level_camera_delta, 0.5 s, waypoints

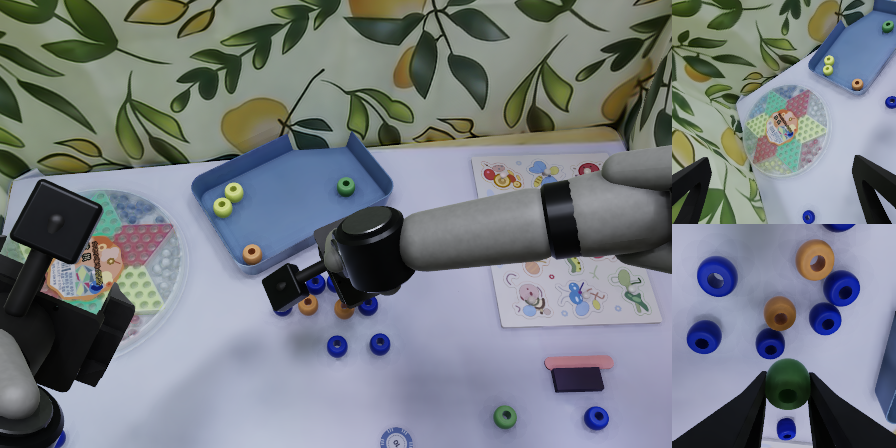R 26 743 380, 5 99 15, -41 -12 90, 26. L -225 459 243, -8 59 80, 87 43 -23, 89. Camera 827, 0 85 53, 100 0 0

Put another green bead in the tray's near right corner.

R514510692517503497474
